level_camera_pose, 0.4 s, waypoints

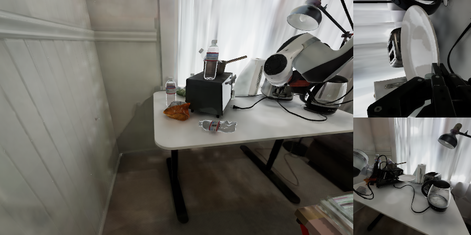R 563 186 747, 66 35 66, -25 94 -26, 4. Camera 381, 0 46 89, 100 0 0
R641546437566535566475594474004

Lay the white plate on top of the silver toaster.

R660534475564537567475593473000
